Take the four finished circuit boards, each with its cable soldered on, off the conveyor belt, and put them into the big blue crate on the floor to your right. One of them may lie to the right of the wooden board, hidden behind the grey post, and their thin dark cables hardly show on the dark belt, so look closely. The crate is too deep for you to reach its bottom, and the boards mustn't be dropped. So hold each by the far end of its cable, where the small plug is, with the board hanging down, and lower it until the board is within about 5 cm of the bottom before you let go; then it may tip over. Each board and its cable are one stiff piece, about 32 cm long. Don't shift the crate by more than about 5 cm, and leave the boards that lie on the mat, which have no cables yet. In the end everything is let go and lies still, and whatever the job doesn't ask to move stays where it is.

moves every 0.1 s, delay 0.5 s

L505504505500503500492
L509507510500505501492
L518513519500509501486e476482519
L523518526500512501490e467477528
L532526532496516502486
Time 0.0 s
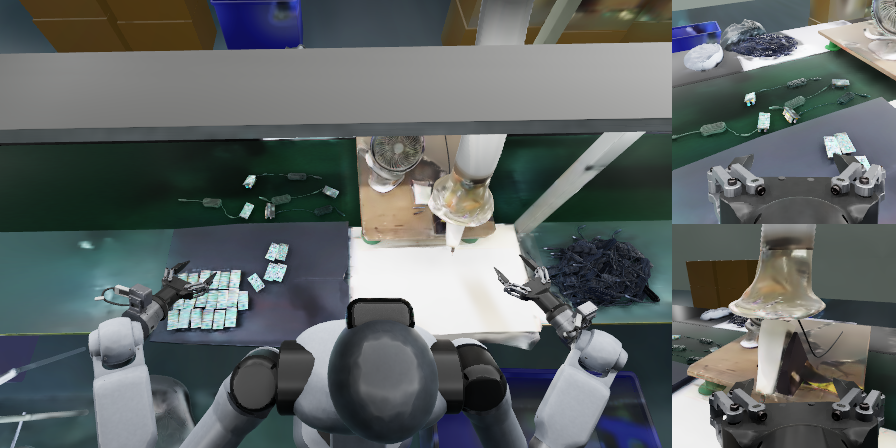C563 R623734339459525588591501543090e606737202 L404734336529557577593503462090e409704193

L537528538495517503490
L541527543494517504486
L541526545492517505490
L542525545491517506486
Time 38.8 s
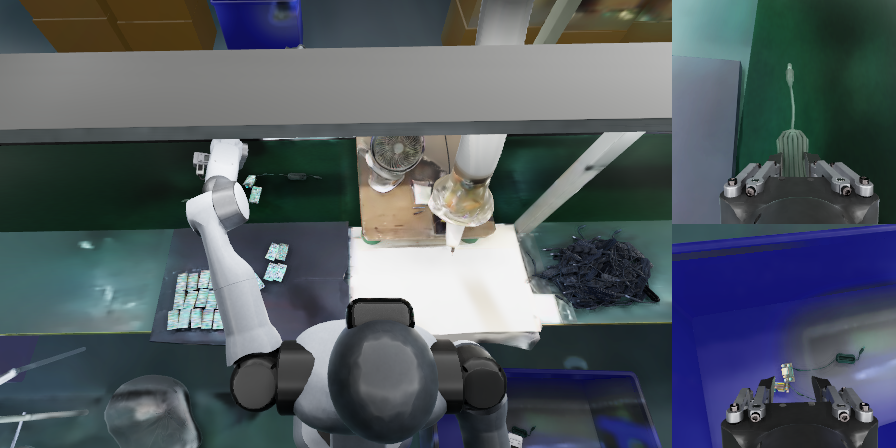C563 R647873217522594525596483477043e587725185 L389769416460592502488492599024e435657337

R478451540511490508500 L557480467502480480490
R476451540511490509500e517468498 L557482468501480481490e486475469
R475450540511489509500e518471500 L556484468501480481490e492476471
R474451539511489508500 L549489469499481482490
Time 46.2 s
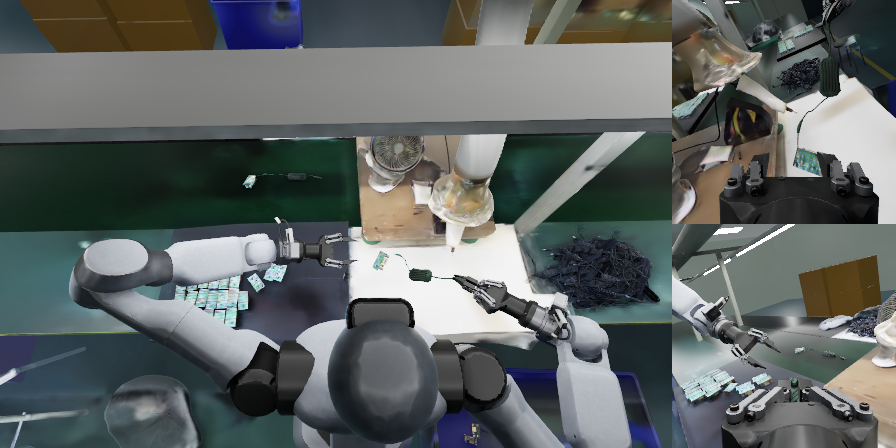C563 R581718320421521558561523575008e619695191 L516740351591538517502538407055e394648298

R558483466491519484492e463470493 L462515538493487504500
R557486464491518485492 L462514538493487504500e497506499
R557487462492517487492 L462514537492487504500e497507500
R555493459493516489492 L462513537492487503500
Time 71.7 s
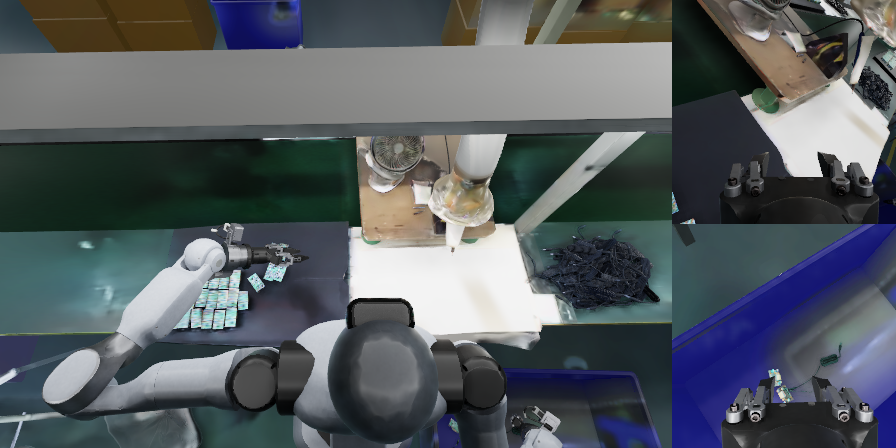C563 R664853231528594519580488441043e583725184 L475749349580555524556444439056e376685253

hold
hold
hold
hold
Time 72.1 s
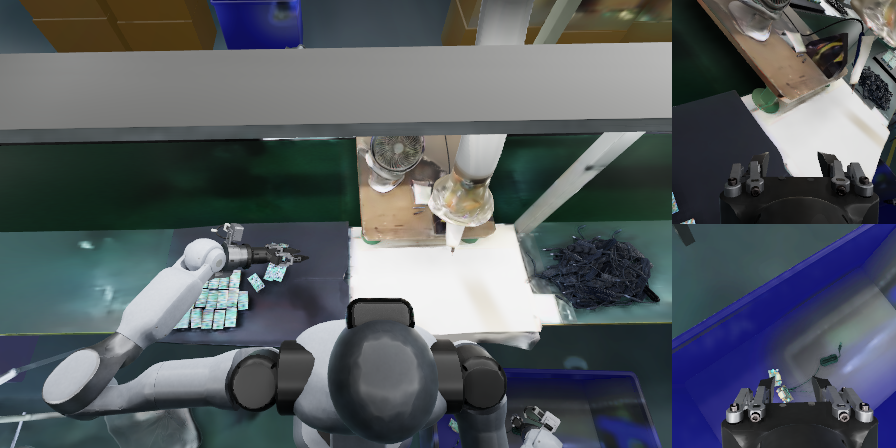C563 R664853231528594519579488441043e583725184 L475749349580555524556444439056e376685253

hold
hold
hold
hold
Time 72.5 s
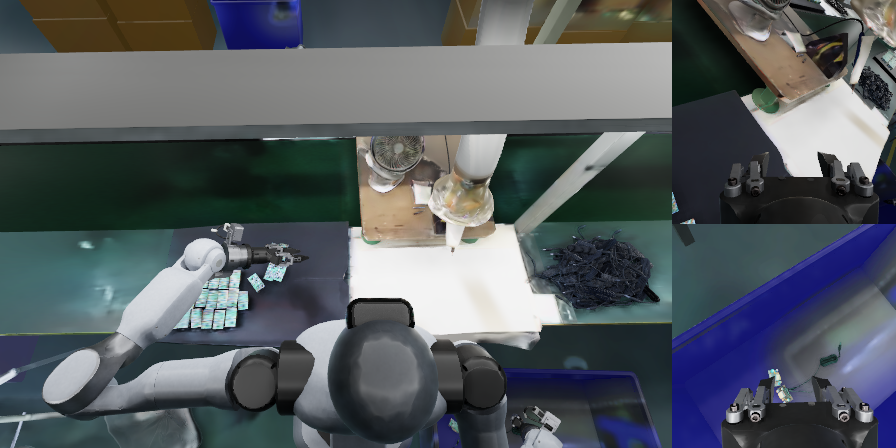C563 R664853231529594519579488441043e583725184 L475749349580555524556444439056e376685253

done
